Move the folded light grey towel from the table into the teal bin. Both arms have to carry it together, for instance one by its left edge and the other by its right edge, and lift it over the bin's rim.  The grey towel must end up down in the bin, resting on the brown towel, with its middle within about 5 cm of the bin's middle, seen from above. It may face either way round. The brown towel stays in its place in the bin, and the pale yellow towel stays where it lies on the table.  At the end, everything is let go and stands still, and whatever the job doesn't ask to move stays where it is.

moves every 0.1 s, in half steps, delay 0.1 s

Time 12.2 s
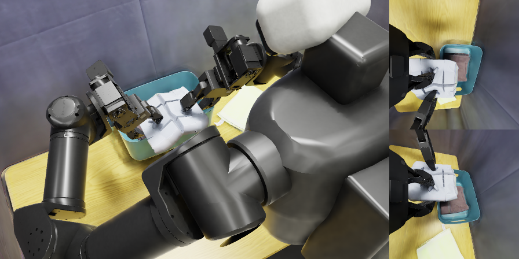C552 R494707428451586512581540544043e605678417 L467708413521589540580461545043e448661313

R481506557 L481502557e491484559
R476500571e484460552 L476498571e492478572
R485500543e494466544 L485498543
R488506543 L487504544
R482516555 L482514555
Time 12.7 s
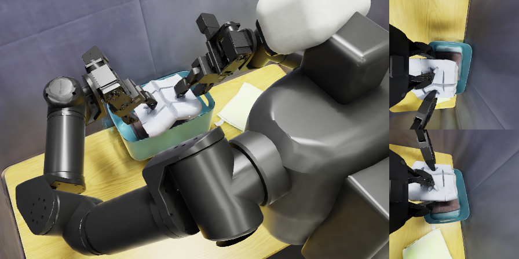C552 R489707440451586512580540544043e602671426 L463708425521589540580461545043e447658325

R479514568 L479510568
R484536549 L484534549
R490560532502500497490 L490556532499500502490
R498568518 L496564517
R500568510 L500562510
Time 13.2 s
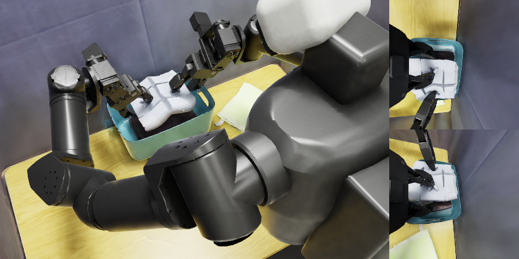C552 R485716452451586513580539545043e598668429 L458717437520590540581462545043e450657337

R503568502 L503562502
R506566494499500494490 L505562496497500501490
R506548494 L506546494
R505538496501500496490 L505536496496500502490
R506536499502500494490 L504534498
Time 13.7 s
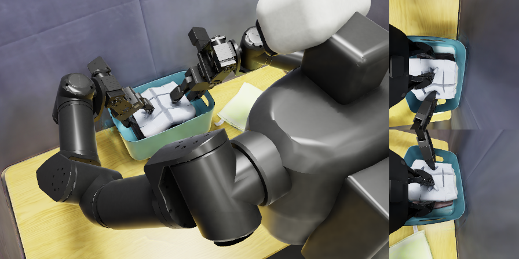C552 R484730453453587514581537545043e597669427 L457730438518590539582464545043e452659339

R507534497502500494490 L503534495496500502490
R504528498 L502528497
R504524498501500496490 L502524497498498503490
R505522496 L503522495
R504514498 L502516497
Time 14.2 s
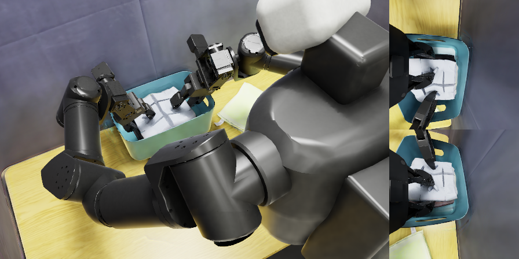C552 R485735453455588514582535545043e596670427 L457736438516591538582466546043e454660340

R506512499502500497490 L502514497497500501490
R506514499503500495490 L501516496496500502490
R504516501502500494490 L499514497
R503516502 L498512499498500503490
R505510503502500497490 L499508502
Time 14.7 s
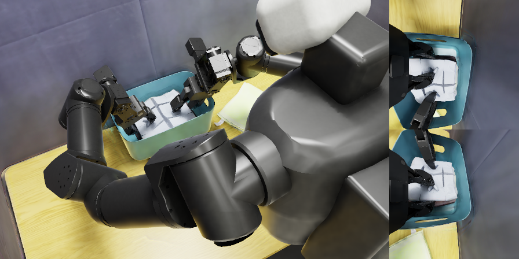C552 R485738453457589515583532546043e594670426 L457739437515592536583468546043e454661341

R505506503 L502504501
R503504502
R503504502
R503504502
R503504502
R504504501
R504502501
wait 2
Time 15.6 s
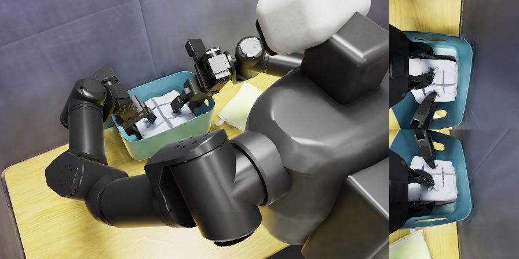C552 R485739453458589516583531546043e594670426 L457739437514592536583469546043e455661341

R502502501501500498514 L498500499500500500514
R502502501501500498514 L498500499500500500514
R500500500500500500512 L498500499499500502512
R501502498498500499505 L498500499499500502505
hold
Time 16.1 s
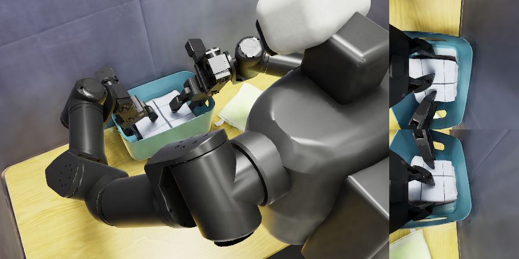C552 R486739453458589516583531546055e594670426 L458739437514592536583470546055e455661341

hold
hold
hold
R502494501503500495500 L496494499498500506500
R502486504506500492500 L496488499496500509500
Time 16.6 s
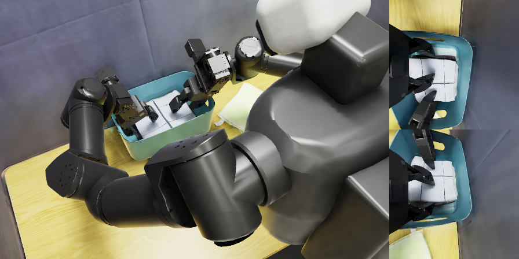C552 R486739454460590517584529546056e593670427 L457739437512593535584472547056e455661341

R499458502506500492500 L497462501494500508500
R501436503504500493500 L497438501496500507500
R496416502 L494414508
R498410503 L492408504
R498404506 L488404504
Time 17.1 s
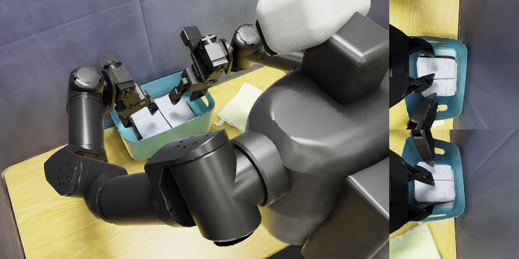C552 R487726453465592519585523547056e592667429 L457726436508595531585477547056e454659342

R500400507 L488402504
R498418506 L489420505
R498440506e503466528 L491440503
R499470502e506474523 L494470501
R499488504 L496490502e487486494
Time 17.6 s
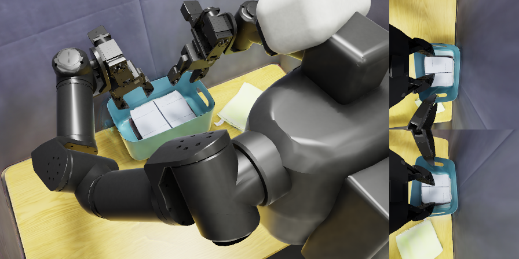C552 R487706455464591520585523547056e591662433 L456707436508594532585477547056e450654343

L497498501e489488495
L493496500
L496498502
L498498503
hold
